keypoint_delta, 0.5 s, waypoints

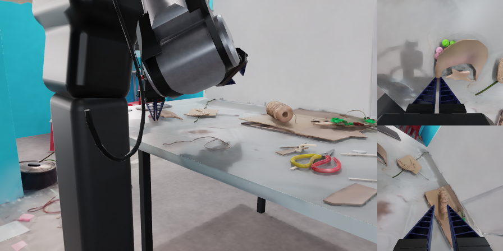R 150 72 979, 35 33 88, 70 -72 -1, 32. L -123 234 1150, 1 100 0, 90 -1 44, 9. Camera 248, 0 22 98, 100 0 0

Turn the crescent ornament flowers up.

R473496511485514492448505520 L498436514522494451535499479
